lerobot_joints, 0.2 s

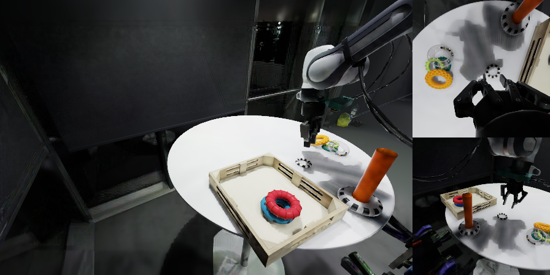R joints -15 30 6 -107 -4 124 -13, 580 -90 92, -20 4 -98, -14 99 7, 45. Camera 285 553 445, 77 -42 -48, -50 -87 -4
{"j1.pos": -14.7, "j2.pos": 30.3, "j3.pos": 6.0, "j4.pos": -106.8, "j5.pos": -4.3, "j6.pos": 123.8, "j7.pos": -13.3, "grip.pos": 51}

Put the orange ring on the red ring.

{"j1.pos": -13.9, "j2.pos": 35.8, "j3.pos": 3.7, "j4.pos": -98.1, "j5.pos": -7.5, "j6.pos": 118.3, "j7.pos": -12.7, "grip.pos": 52}
